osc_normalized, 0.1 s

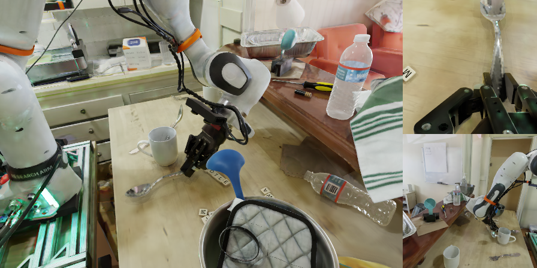R 361 -102 31, -72 -18 -67, -21 98 -5, 23. Camera 254 -590 496, 25 78 -57, 94 -33 -5

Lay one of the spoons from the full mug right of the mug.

[0.001, 0.002, -0.007, 0.000, 0.000, 0.000, 1.00]
